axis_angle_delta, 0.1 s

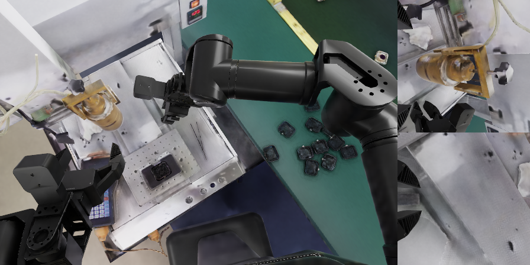R 484 75 -2, 11 36 -93, 96 -29 0, 31. L 371 233 211, 80 -12 -59, -13 -99 2, 94. Camera 208 38 754, 25 -6 -97, -23 -97 0

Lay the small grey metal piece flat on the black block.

right position: -0.1 0.0 -0.4; rotation: -0.14 0.44 0.89 0.1; gripper: 3.2
